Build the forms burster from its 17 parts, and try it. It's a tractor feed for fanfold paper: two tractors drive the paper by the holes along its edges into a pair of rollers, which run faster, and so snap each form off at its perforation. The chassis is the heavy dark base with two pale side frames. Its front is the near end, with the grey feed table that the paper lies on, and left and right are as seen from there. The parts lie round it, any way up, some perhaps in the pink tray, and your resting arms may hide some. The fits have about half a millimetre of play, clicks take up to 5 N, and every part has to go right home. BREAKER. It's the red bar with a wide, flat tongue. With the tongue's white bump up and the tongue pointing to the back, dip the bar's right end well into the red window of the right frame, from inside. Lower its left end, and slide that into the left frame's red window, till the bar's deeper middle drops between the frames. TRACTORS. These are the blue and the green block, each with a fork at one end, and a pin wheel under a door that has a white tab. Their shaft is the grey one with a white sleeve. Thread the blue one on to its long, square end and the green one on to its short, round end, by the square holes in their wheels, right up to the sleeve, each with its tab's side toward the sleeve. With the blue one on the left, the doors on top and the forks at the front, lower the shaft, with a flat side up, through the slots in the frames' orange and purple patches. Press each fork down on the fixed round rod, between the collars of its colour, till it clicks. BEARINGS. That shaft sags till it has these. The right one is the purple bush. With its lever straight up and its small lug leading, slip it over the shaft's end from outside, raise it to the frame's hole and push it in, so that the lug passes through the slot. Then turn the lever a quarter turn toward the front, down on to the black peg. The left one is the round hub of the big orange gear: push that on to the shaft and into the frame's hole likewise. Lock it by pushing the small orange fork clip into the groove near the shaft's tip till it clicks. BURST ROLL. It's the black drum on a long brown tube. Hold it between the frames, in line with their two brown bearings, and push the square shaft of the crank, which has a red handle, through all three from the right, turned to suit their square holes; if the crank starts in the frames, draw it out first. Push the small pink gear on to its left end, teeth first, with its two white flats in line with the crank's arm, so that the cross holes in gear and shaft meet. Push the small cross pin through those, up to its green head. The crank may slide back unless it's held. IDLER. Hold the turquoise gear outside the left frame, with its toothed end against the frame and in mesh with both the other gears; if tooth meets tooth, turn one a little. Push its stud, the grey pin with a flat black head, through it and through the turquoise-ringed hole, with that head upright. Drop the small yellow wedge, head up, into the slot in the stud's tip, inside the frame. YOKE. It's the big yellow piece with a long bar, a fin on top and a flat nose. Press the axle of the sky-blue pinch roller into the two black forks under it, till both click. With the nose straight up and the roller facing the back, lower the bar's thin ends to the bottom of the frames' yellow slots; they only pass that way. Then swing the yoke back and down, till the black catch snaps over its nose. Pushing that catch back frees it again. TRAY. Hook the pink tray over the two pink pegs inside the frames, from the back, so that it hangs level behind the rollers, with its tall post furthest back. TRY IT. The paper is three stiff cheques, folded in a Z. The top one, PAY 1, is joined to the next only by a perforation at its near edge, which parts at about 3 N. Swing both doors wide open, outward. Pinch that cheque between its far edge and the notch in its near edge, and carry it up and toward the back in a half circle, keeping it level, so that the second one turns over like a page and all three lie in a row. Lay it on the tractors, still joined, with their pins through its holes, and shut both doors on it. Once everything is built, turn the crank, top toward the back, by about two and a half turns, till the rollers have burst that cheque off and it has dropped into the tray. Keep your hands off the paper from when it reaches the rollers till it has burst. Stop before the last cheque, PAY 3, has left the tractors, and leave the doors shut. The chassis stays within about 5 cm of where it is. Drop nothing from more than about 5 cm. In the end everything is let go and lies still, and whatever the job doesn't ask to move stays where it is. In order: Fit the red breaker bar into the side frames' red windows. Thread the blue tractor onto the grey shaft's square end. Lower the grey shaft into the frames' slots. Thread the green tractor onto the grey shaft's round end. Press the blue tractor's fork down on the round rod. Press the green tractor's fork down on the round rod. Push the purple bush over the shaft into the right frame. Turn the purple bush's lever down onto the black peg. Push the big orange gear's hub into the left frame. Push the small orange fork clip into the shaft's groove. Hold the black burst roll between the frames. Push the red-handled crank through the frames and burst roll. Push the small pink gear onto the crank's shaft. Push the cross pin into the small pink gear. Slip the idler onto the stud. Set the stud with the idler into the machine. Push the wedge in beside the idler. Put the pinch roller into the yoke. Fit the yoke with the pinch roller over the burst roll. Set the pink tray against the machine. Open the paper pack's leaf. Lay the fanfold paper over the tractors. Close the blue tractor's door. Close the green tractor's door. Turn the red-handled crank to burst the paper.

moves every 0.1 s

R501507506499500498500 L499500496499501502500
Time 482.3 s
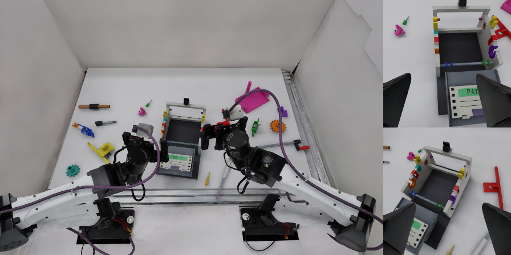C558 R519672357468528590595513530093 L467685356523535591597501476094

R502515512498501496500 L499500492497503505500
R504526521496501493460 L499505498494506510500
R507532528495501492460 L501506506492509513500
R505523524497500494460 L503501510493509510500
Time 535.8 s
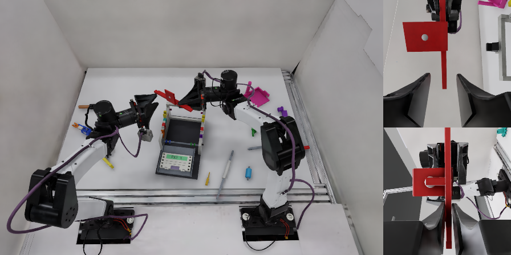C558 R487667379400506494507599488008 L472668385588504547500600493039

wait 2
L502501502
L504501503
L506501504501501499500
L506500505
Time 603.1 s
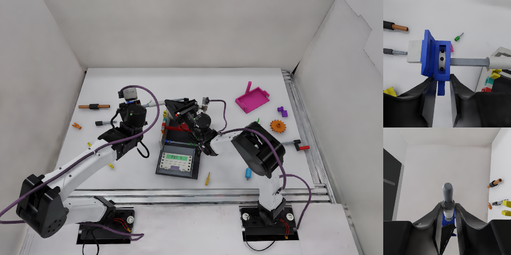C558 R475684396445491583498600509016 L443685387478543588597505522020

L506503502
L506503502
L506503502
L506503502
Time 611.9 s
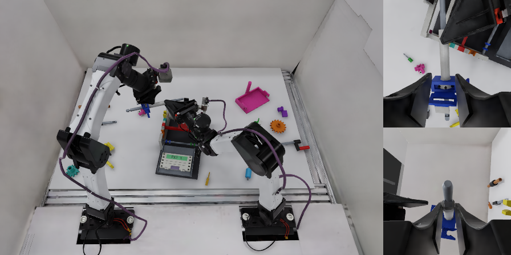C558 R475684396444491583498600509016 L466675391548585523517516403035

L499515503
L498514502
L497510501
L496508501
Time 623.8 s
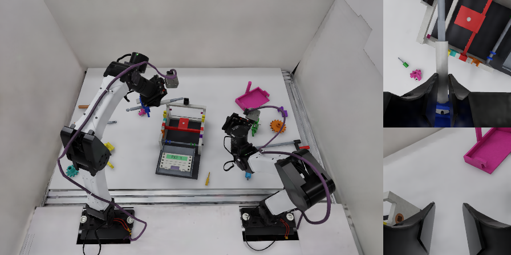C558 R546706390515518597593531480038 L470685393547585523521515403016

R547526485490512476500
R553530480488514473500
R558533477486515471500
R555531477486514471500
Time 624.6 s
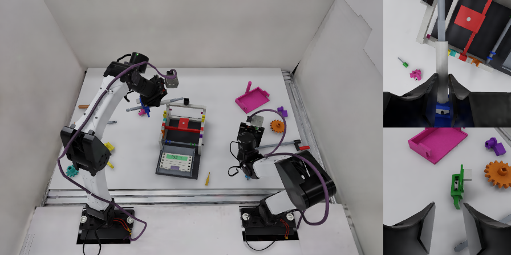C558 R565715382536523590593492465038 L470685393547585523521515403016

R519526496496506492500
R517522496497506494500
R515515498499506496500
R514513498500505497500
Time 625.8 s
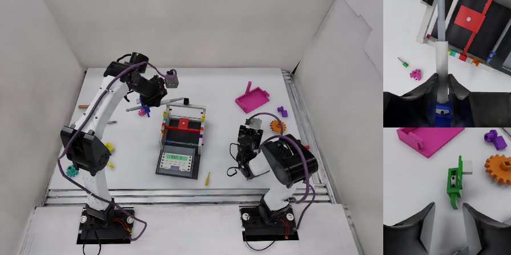C558 R568724384539523589592488463038 L470685393547585523521515403016

R511509493496504497500
R510509493497503497500
R507508494497503497500
R506506496498502497500
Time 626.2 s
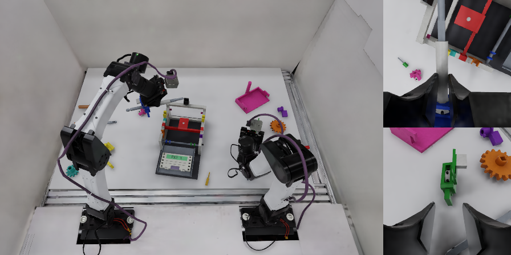C558 R570725383540524588591485462038 L470685393547585523521515403016

R503501499
hold
hold
hold
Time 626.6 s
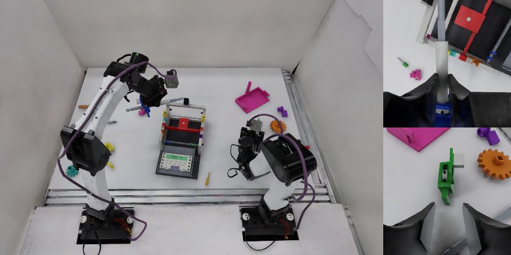C558 R571726382542524588591484461038 L470685393547585523521515403016

hold
hold
hold
R501504505500501501500
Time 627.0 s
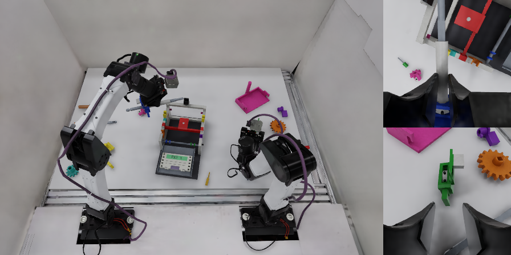C558 R571726382542523588591484461038 L470685393547585523521515403016

R502508509500502500500
R504511514500503500500
R503507519502504501500
R500497520505503502500
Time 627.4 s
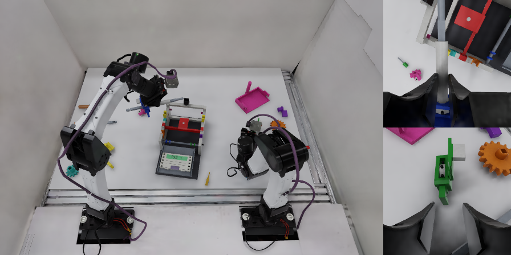C558 R573731383545526586589481459038 L470685393547585523521515403016

R500496518504502502500
R501497515503501502500
R502497515
R501498515
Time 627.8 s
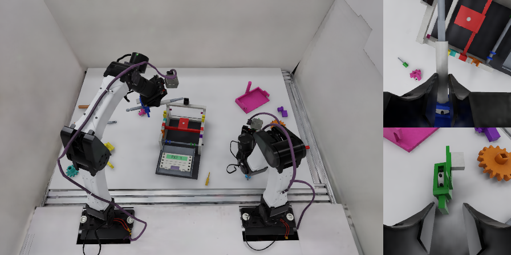C558 R574731387548524585588483455038 L470685393547585523521515403016

R499499515
R498500516501497501500
R497500515501497501500
R496500512500496501500
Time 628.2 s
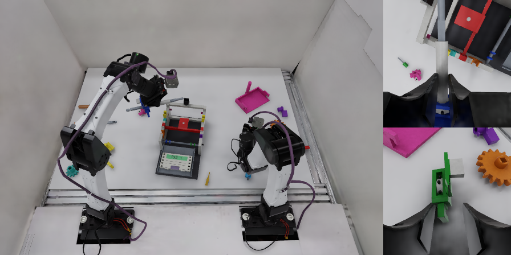C558 R576731389548523584587484454038 L470685393547585523521515403016

R494500509500496501500
R494500508500497500500
R494500507500497500500
R494500507500497501500
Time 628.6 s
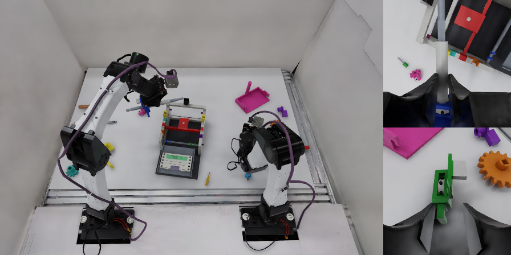C558 R576731390548523585588484455038 L470685393547585523521515403016

R494500506
R496500504
R498501502
hold
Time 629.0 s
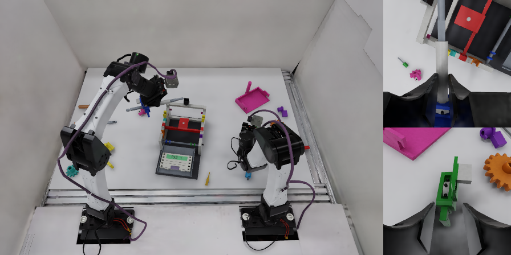C558 R574731391545523586589485457038 L470685393547585523521515403016

hold
hold
R500501500500500500462
R500500500500500500462
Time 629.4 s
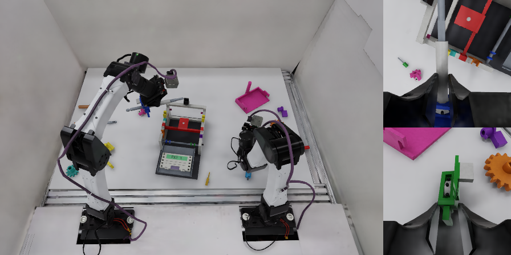C558 R574731391545523586589484457024 L470685393547585523521515403016

R500500500500500500475
R500500500500501500479
R500499500500501500479
R500499500500500500478
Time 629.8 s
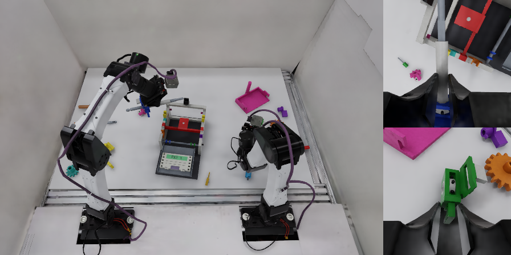C558 R574731391545524586589484457022 L470685393547585523521515403016

hold
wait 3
R500491500
R500483500
R494470504501499500490
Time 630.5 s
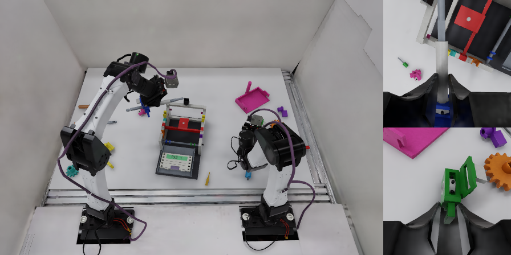C558 R574730391545525586589483458022 L470685393547585523521515403016

R488458508502497501490
R469455516504491502490
R454457520504486503490
R446469518502483502490
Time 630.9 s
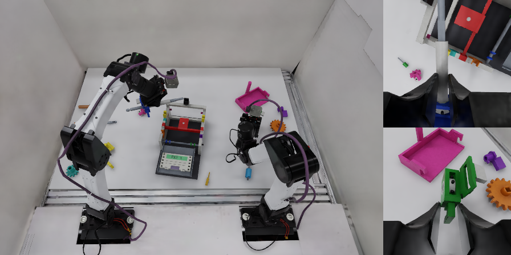C558 R569717395542520589591487460022 L470685393547585523521515403016

R448476514501484502490
R453477512501485502490
R465480509502489502490
R464476508503489503490
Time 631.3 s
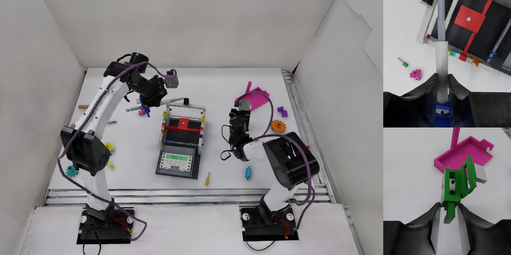C558 R555712400527522594596488475022 L470685393547585523521515403016

R461474507504488503490
R454470508505486504490
R461471508506488504490
R461471506506488504490
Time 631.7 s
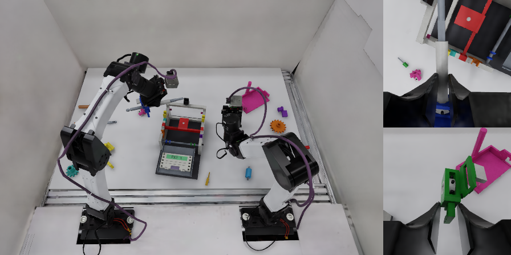C558 R544707402516521596598490485022 L470685393547585523521515403016

R460470504505488504490
R453466503506487505490
R461469503506489505490
R462468501506489505490
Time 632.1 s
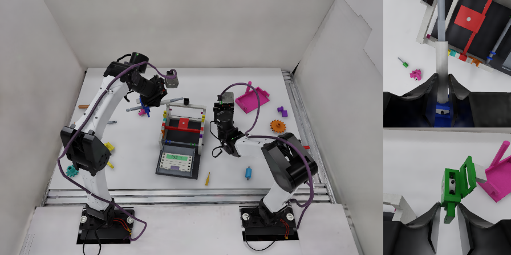C558 R534703403507519598600492495022 L470685393547585523521515403016

R462469499505489504490
R459466499506488505490
R453461496507486505490
R452461494506486506490
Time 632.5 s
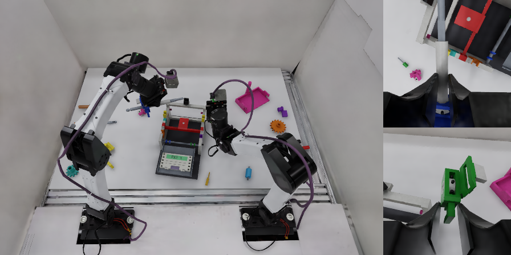C558 R523697403496517598600494505022 L470685393547585523521515403016

R456462494506487505490
R457461492506487505490
R458461490506487505490
R462465490505488505490
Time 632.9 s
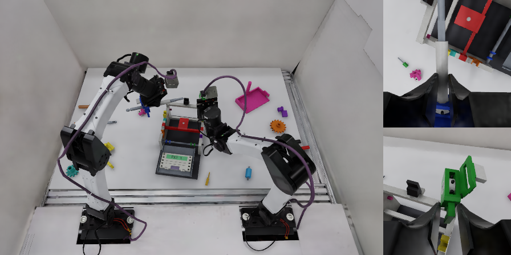C558 R511691402485515598599496516022 L470685393547585523521515403016

R468468491505490505490
R477473493505493504490
R481478494504495504490
R482480494504497504490
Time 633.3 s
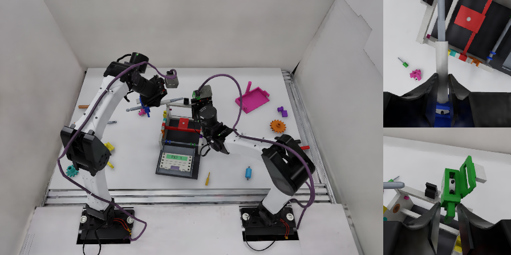C558 R505688400479514597598497521022 L470685393547585523521515403016

R482480495504497504490
R483482495504498504490
R485485497503499503490
R486487497503500503490
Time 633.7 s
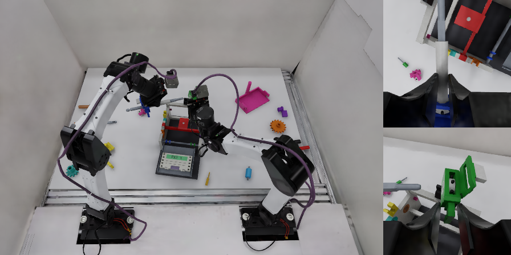C558 R501686399477513596597498524022 L470685393547585523521515403016

R488489498503500503490
R491491499502500503490
R494494501
R495493501502500502490
R495493501502500502490
R495493501502500503490
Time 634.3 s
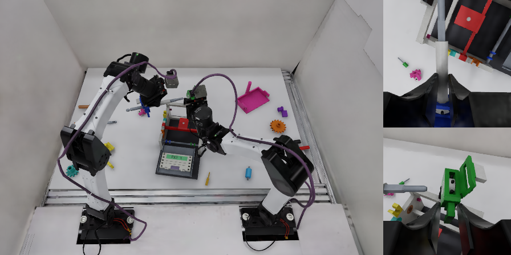C558 R500685398477512596597498524022 L470685393547585523521515403016

R495494501502500502490
R496495501
R497495501
R498495501
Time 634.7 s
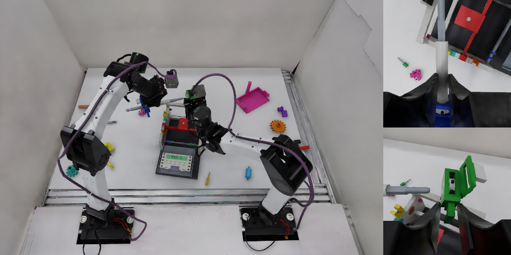C558 R499685398476512596597498524022 L470685393547585523521515403016

R499495501
R499496500
R500498500
hold
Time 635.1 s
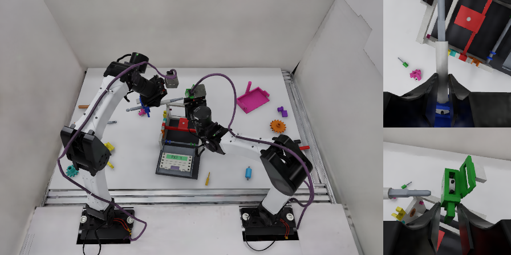C558 R499684399476510597597499524022 L470685393547585523521515403016

hold
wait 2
R499501498502500497490
R497502497505500493490
R495503496507501490490
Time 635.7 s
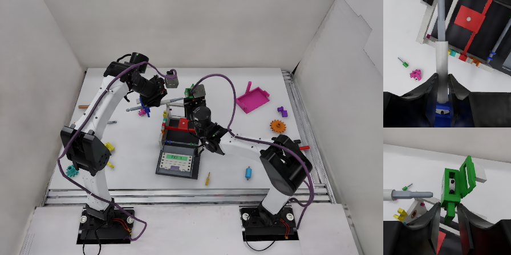C558 R498682398476508597597498524022 L470685393547585523521515403016

R496506495508501486490
R498509495508501484490
R500509495508502484490
R503509496506502487490
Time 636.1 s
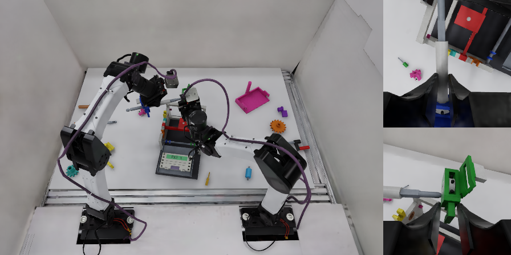C558 R495682397478502597596486522022 L470685393547585523521515403016

R504511496503501490490
R504511497501500493490
R504511497500499494490
R504513497499499494490
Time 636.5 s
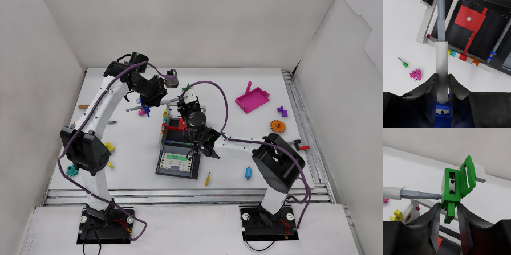C558 R495681397478500598596483521022 L470685393547585523521515403016

R503514496498499494490
R503513497498499495490
R501508498499499497490
R500505499
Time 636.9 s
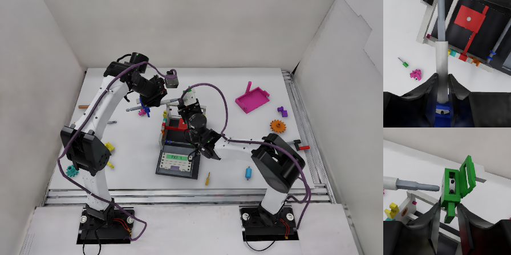C558 R496684397478502598595479521022 L470685393547585523521515403016

R500502500
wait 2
R498500500
R497500499
R496500499
R495500499
R494500499
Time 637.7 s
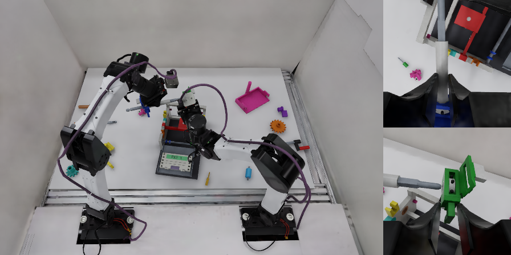C558 R496684396478502598595478522022 L470685393547585523521515403016

R494499499
R494498499
R494496500
R493496500
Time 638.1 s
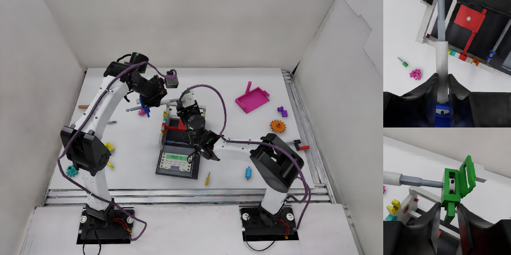C558 R495685396478503597595478522022 L470685393546586523521515403016

R491496499
R492496500
R493495500
R493495501
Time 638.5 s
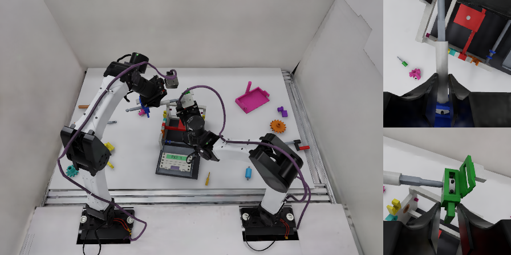C558 R495686395479503598595478521022 L469685393546586523521514403016

R493495501
R493495501
R493495501
R494495500
R495496500 L502499501
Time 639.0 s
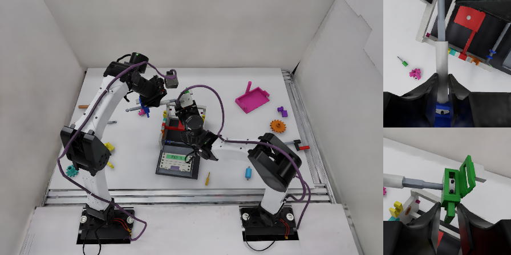C558 R494685396479502598595478521022 L469685393546586523521514403016

R498497500
R499498500
hold
hold
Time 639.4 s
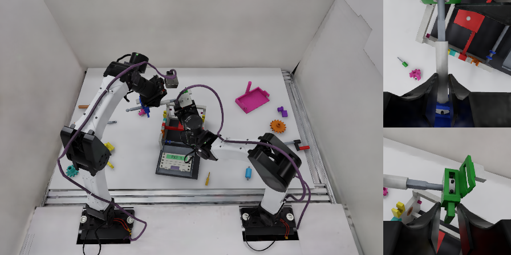C558 R493685396478502598595478522022 L470685393547586523521514403016

R500499500499499500490
R499499500499498501490
R497499499
R496499499
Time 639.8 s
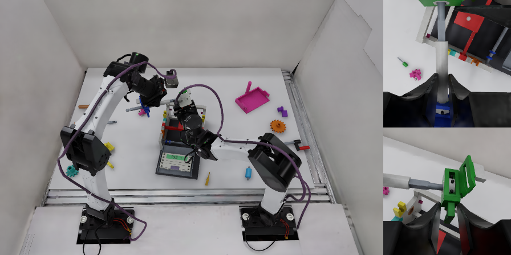C558 R492685396477502597595478523022 L470685393547585523521515403016

R494499498
R492499497
R493500497
R493500497
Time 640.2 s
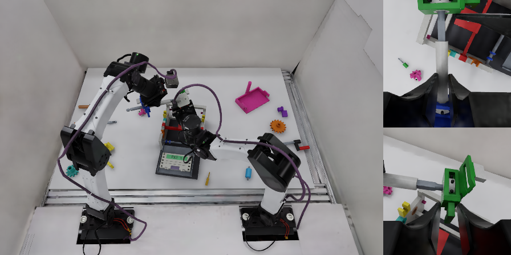C558 R490684395476503597594477524022 L470685393547585523521515403016

R493500498
R494500499
R493500498
R495501498
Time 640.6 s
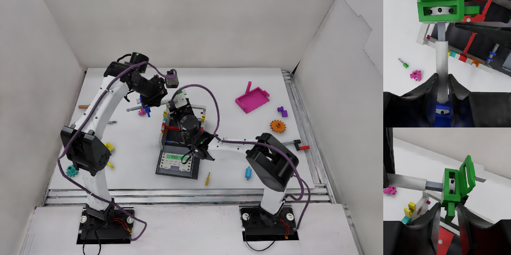C558 R488684394474503597594477526022 L470685393547585523520515403016

R496501499
R494500498
R493500498
R494500498
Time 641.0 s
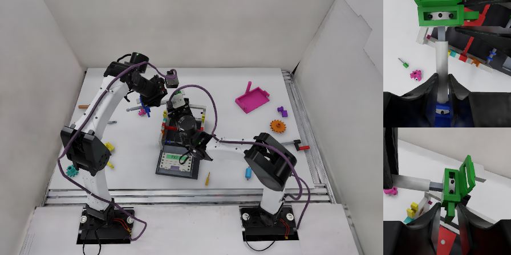C558 R486684394475503597594477525022 L470685393547585523521515403016

R494500498
R493500498
R494500498
R493499498
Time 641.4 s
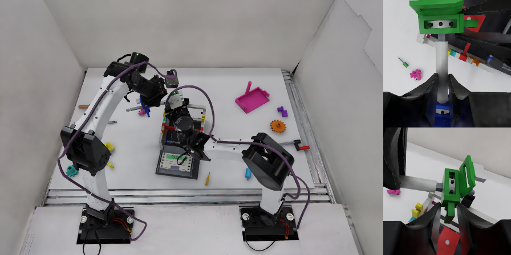C558 R484684393475503597594477525022 L470685393546585523521515403016

R494499498
R495499498
R495499498
R494499498
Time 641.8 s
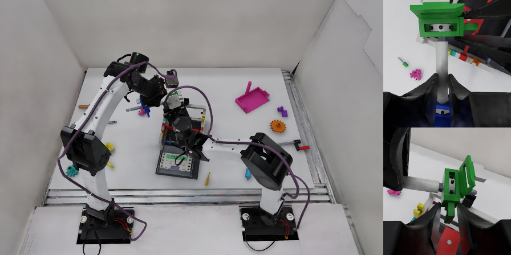C558 R483684393476503597594477524022 L470685393546586523521515403016

R493499498
R491499497
R500500500500500500490
hold
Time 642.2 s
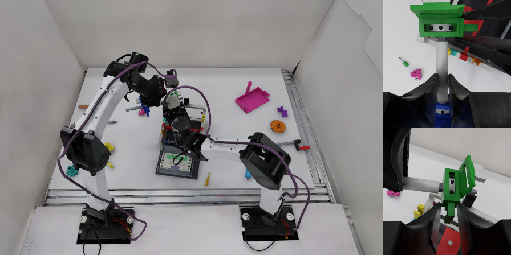C558 R483684393478503597595477522022 L469685393546586523521515403016

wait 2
R498500499
R497500499
R496500499500500501490
R494500498
R493500498
R492500498
R491500497501499502490
